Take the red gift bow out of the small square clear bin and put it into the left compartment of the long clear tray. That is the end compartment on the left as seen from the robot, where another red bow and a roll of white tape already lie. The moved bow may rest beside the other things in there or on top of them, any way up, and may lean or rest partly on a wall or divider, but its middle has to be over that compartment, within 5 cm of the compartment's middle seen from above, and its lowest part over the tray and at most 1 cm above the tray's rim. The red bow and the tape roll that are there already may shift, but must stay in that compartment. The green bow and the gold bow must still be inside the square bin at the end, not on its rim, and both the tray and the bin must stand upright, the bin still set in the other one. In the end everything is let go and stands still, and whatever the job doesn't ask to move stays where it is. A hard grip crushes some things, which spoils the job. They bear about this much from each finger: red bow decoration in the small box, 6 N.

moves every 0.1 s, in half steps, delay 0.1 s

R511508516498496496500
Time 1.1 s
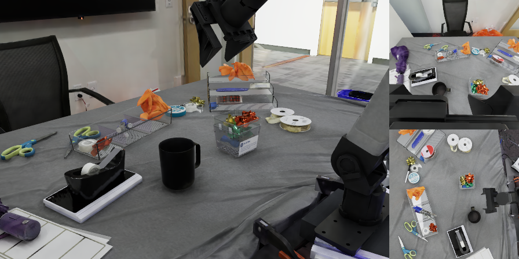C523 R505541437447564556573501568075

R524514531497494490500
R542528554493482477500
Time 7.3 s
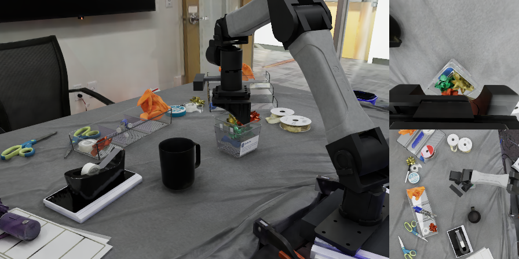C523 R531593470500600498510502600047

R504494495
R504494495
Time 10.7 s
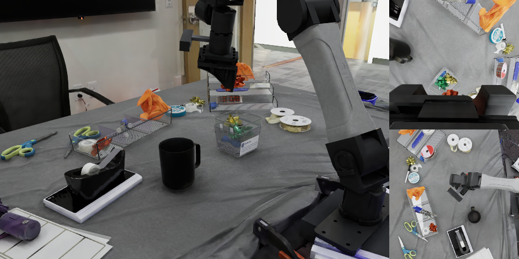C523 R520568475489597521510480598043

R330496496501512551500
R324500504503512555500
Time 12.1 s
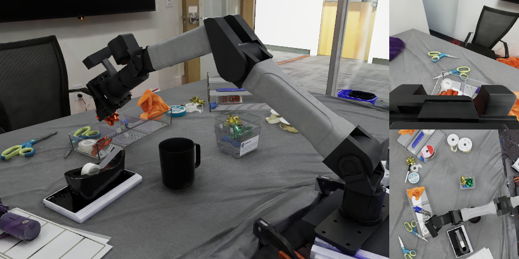C523 R427589477424553538537488592043

R451536518506506515500
R467518517506504515500
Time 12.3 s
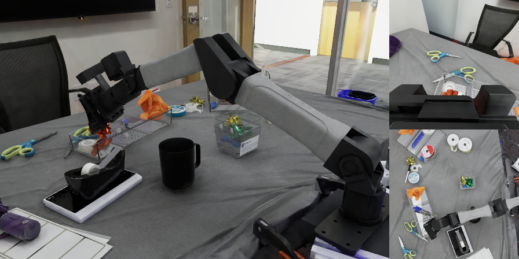C523 R422596476423552538538489592043

R482512514504504511500
R487514510504502508500
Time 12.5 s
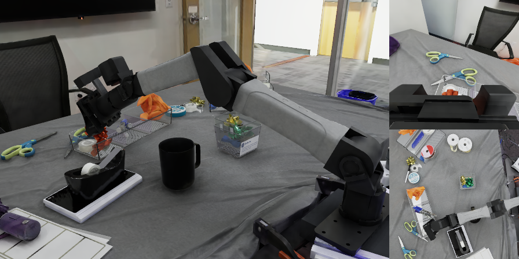C523 R419598477422549539539488591043

R491512508501502506500
R494512508
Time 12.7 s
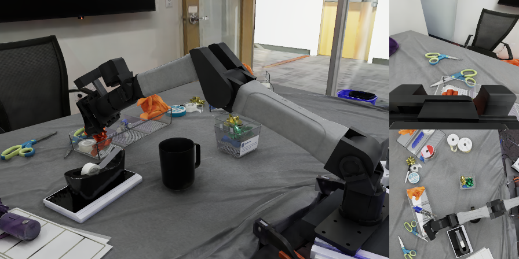C523 R419599478422548540539488591043

R495508506
R498506503
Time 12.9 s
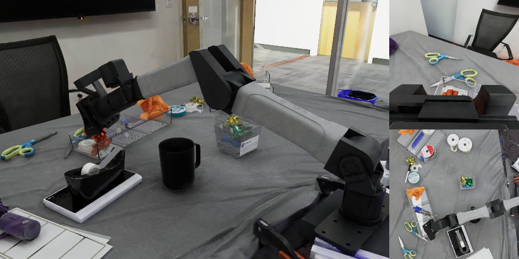C523 R418599478421547540540488591043

R499508502
R499508502
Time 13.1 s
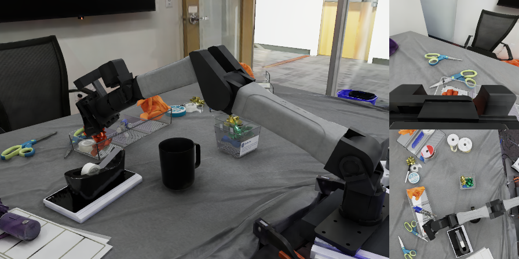C523 R418599478421547540540488591043

R499508502
R499510502
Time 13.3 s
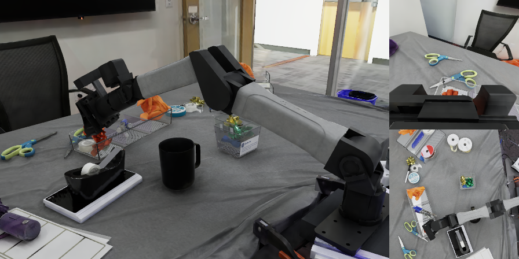C523 R418599478421546540540488591043

R502508501
hold
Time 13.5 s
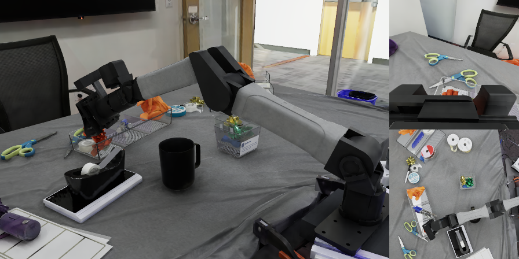C523 R418600478421547540540489591043

hold
hold
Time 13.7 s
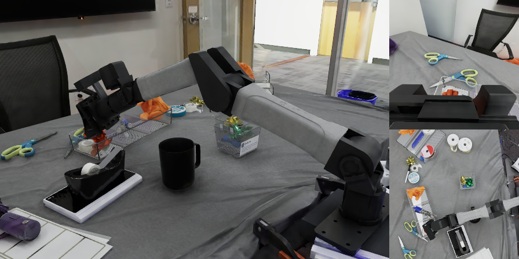C523 R418600478421547540540489591043

hold
hold
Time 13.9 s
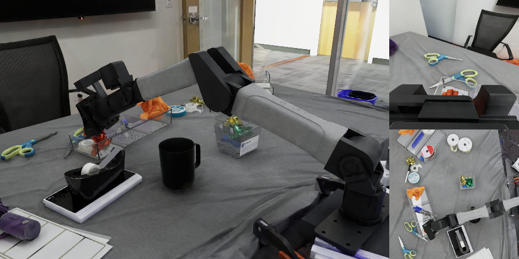C523 R417600478421546541540489591043

hold
R503500500501500498523
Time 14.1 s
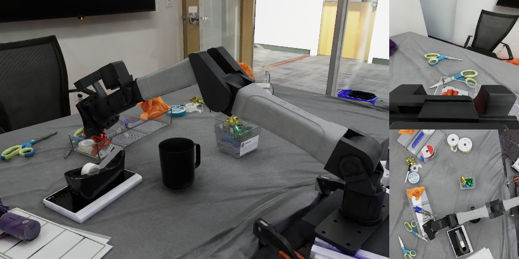C523 R417600478421546541540489591043

R503500500501500498523
R503500500501500498512
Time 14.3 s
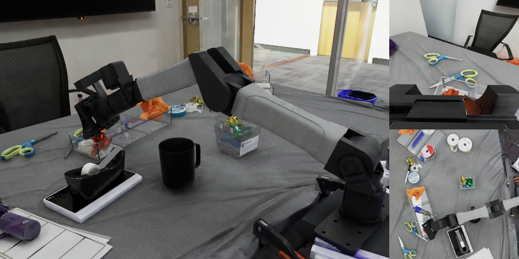C523 R418600478421546541540489591061

R502496501
R499492502
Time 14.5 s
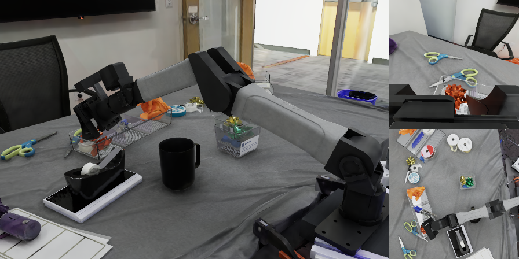C523 R418601478421547540540489591066

R499492502
R499492502
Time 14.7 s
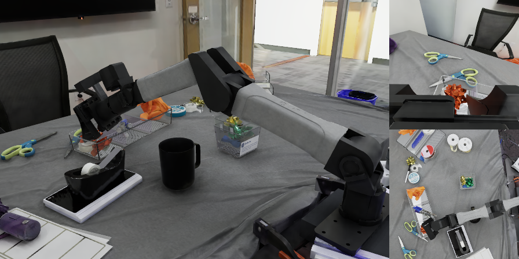C523 R418601478421547541540489591066

R496472502503500502500
R495454504505500506500
R492414504507500510500
R491376506511500516500
R500336500510502517500
R508308493510504517500
